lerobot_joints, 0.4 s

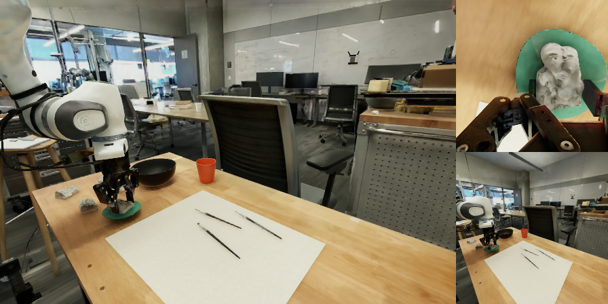R joints 27 20 -7 -139 5 158 86, 463 161 37, 0 0 -100, 94 34 -1, 49. Camera 240 -468 387, 70 64 -31, 67 -74 -2
{"j1.pos": 26.8, "j2.pos": 19.5, "j3.pos": -6.7, "j4.pos": -138.8, "j5.pos": 5.3, "j6.pos": 158.4, "j7.pos": 85.6, "grip.pos": 59}

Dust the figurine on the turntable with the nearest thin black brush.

{"j1.pos": 26.3, "j2.pos": 18.3, "j3.pos": -6.6, "j4.pos": -138.5, "j5.pos": 5.4, "j6.pos": 156.9, "j7.pos": 84.6, "grip.pos": 81}
